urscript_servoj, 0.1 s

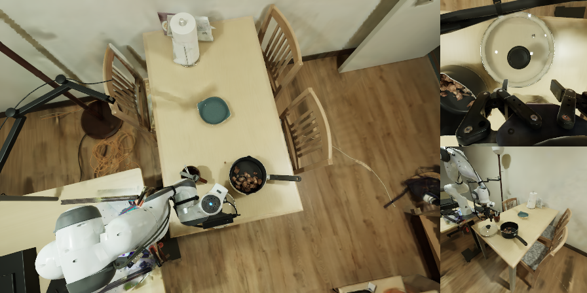R joints 6 12 -2 -141 2 153 -84, 478 40 140, -1 0 -100, -100 3 1, 79. Camera 509 37 1368, 7 22 -97, 96 -27 1
servoj([0.1119, 0.2180, -0.0263, -2.4624, 0.0342, 2.6757, -1.4632])
rq_move(26)

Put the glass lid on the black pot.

servoj([0.0963, 0.2668, -0.0414, -2.4175, 0.0316, 2.6860, -1.4665])
rq_move(27)
